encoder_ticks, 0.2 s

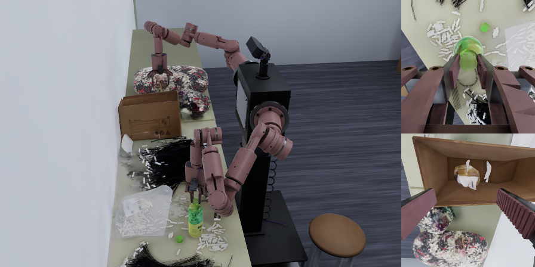R joints -11 35 51 -77 81 124 -62, 427 -435 325, 0 0 -100, 100 9 0, 81. L joints -122 -49 124 -143 -69 116 -157, 301 396 204, 1 -1 -100, 94 -34 2, 25. Camera 401 1561 1343, -8 -82 -56, -99 10 0
1920,2451,2627,1167,2971,3457,1340,81,660,1496,3454,423,1258,3369,260,25

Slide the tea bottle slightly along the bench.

1920,2451,2627,1167,2971,3457,1340,81,654,1493,3462,430,1248,3373,257,0
